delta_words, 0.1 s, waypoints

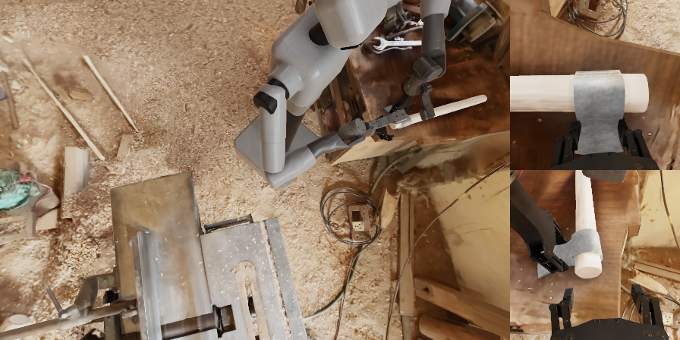R 570 987 411, 83 51 24, 26 2 -96, 72. L 645 1031 502, 9 97 -22, -93 0 -36, 50. Camera 1079, 0 97 22, 100 0 0

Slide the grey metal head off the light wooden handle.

R left 1 down 5 away 10 tipnear 1 ccw 1 tipleft 1 L right 0 tipaway 0 close 34
